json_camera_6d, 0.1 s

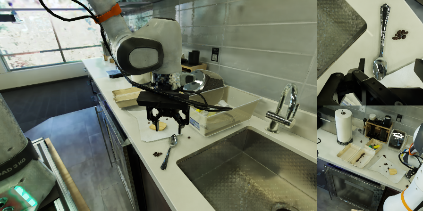R 35 89 545, 6 88 46, -96 -8 28, 77. Camera 593, -6 -89 -46
{"arm": {"position": [0.035, 0.089, 0.545], "rotation": [-0.283, 0.460, -0.842, -0.958, -0.083, 0.276], "gripper": 0.077}}

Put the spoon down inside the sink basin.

{"arm": {"position": [0.038, 0.112, 0.556], "rotation": [-0.282, 0.456, -0.844, -0.958, -0.083, 0.275], "gripper": 0.056}}
